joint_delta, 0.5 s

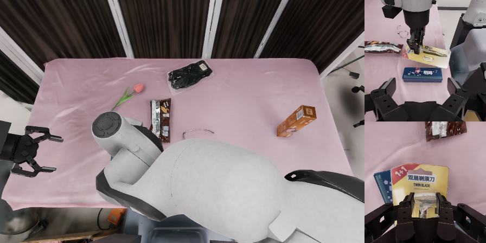R joints 21 20 28 -126 -14 144 27, 366 171 107, 0 1 -100, -23 -97 -1, 35. L joints 52 -3 -8 -139 -36 96 103, 336 380 230, 4 -76 -64, -100 -6 1, 85. Camera 197 -8 866, 40 1 -92, 6 -100 2

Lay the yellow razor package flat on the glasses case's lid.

R560632493664426441422465
